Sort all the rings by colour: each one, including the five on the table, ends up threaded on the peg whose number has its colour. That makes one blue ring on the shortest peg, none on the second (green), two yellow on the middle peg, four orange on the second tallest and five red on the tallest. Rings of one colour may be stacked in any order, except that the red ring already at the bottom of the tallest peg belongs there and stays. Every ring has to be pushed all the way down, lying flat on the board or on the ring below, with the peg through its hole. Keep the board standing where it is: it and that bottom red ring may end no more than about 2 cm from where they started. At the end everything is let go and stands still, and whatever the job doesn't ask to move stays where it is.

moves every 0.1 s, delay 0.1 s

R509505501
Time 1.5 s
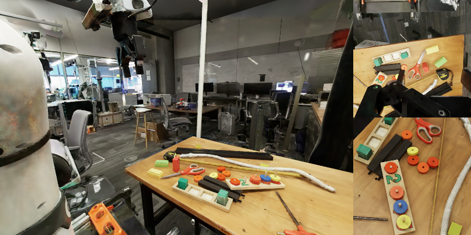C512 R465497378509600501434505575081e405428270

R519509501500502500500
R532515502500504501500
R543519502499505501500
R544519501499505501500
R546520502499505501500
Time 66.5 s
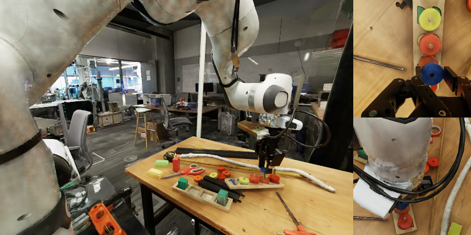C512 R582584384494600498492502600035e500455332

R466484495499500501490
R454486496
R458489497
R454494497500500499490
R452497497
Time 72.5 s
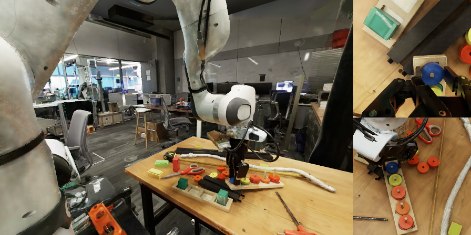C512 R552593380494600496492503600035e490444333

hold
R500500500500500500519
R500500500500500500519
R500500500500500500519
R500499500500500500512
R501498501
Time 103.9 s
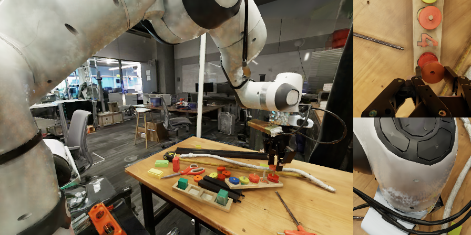C512 R593584386493600496489503599035e504465334

R502514502
R502516502
R503517502
R503516502
R503515502
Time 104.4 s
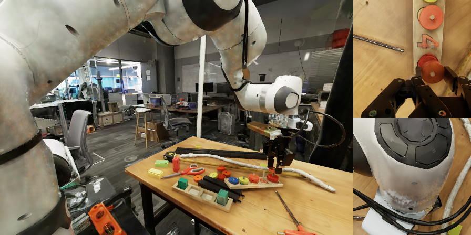C512 R592586386493600496489503599035e505466334

R504515503
R504514503501500497490
R504514503501500497490
R504513503
R504512503
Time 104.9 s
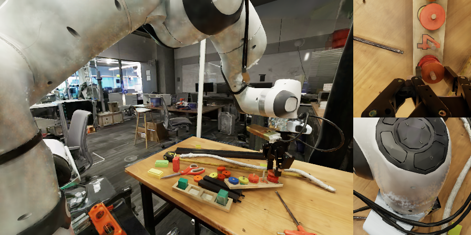C512 R592589386493600496489503599035e505467334

R504510503
R504509503
R504508503
R504507503
R504507503
R504507503
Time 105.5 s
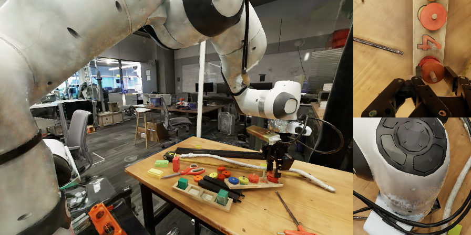C512 R592590386493600496489503599035e505468335

R503507502
R502505501
R500500500500500500490
R500500500
hold
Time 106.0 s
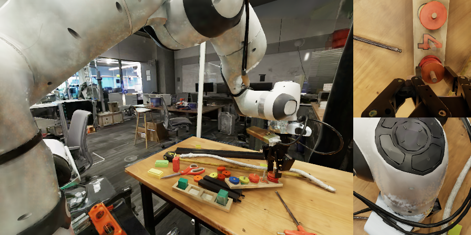C512 R593591386495600497490502599035e505468335

hold
R500500500500500500519
R500500500500500500519
R500500500500500500519
R500499500500500500512
R500498500
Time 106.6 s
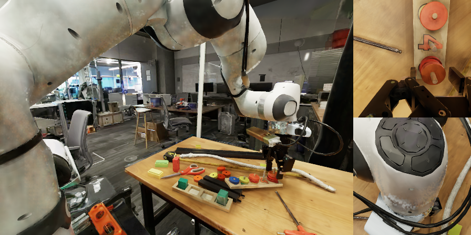C512 R593592386495600497490502599052e506469335

R501497500
R501497500
R501497500
R500497500
R500497500
R500497500
R500497500
R492494498500500501506
R484491497500500501506
R470490495501499502506
R460491494
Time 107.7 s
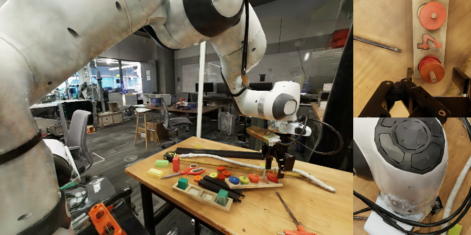C512 R592591387495600498490502599060e505467335

R463492494
R462495494502499501500
R464497495
R466499495
R468499496502499501500
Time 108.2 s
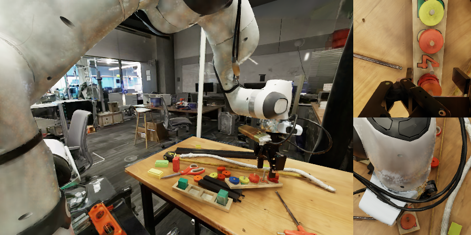C512 R583589385495600499489501599061e501459334

R473500497
R477501498
R480503499
R482504500
R483505501502500501500
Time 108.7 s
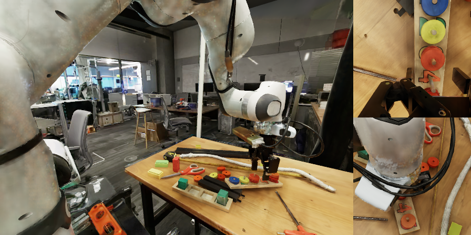C512 R577591384494600499488500599061e499456333

R485503501502500502500
R486501500
R489499500
R491498501
R492497501
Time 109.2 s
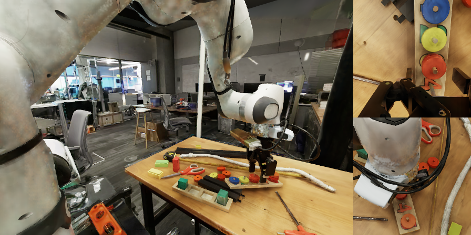C512 R575592384493600500489500599061e499455333

R492497501
R493498501
R495498500
R498499499
hold
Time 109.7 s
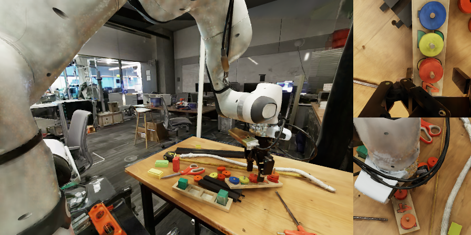C512 R573592384493600501489498599061e499454332

hold
hold
hold
hold
hold
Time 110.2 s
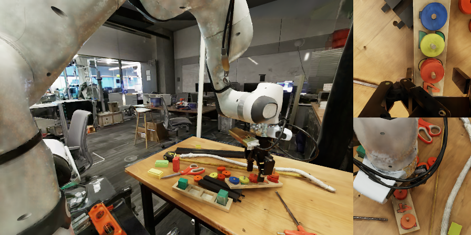C512 R572591384493600501489498599061e499454332

hold
hold
R501501501499500500460
R501501501499500500460
R501501501499500500460
R501501500499500500460
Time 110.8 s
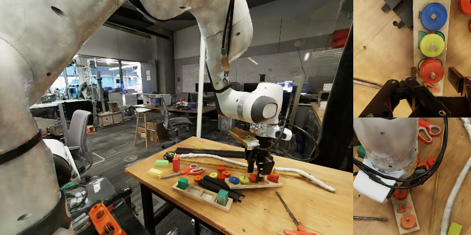C512 R572591384493600501488498599044e499454332

R501501500499500500461
R501501500499500500465
R501501500499500500465
R501501500499500500465
hold
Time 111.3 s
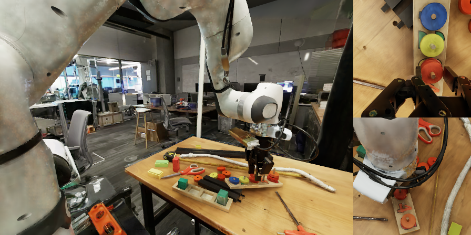C512 R572591384493600501488498599035e499454332

hold
hold
R501501499
R498498496499500501490
R495494495498500502490
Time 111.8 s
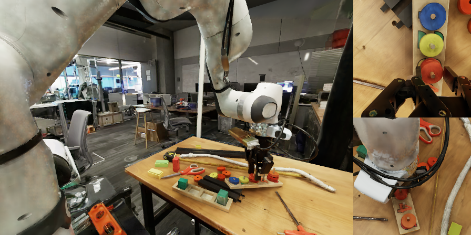C512 R572591384492600501488498599035e499454332

R495490495
R496486496
R498483496
R498480496
R498478496
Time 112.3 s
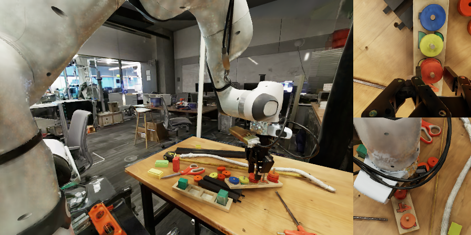C512 R572590384491600500488499599035e498453332

R497477496
R499475497
R502473497
R514471499
R523472501501500499490
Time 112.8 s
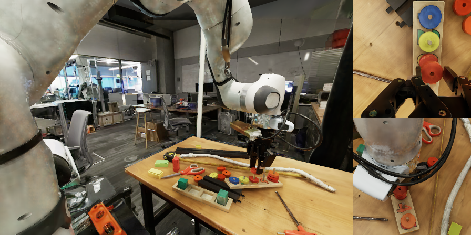C512 R574584384491600499488499599035e497451331

R524477502
R524489503501499498490
R522499503
R519506503501499499490
R514513502
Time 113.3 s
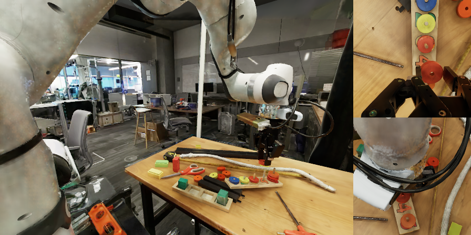C512 R581577385493600500489499599035e498451331

R509515501
R505515500
R504513500
R504511500
R505508500
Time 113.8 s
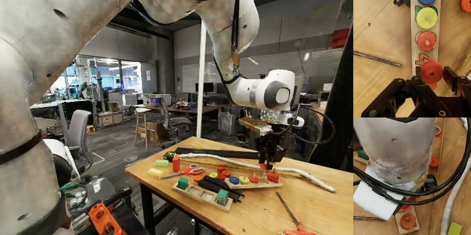C512 R583582386492600499489500599035e500455332

R503506499
R501504498501498500490
R502503498
R502502498
R502501499
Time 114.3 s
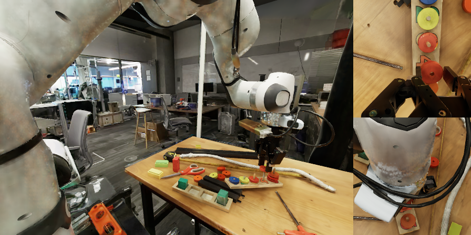C512 R583584385492600499489500599035e500457332

R503501499
R503501499
R503501499
R503500499
R503500499
R502500500
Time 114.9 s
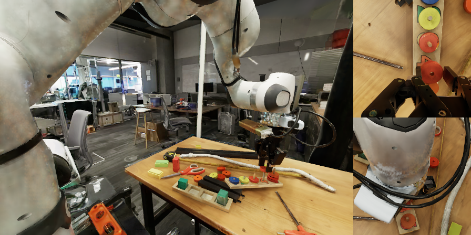C512 R583584385492600499488500599035e501457332

hold
R500501502
R499501502
R498500502
R499500501
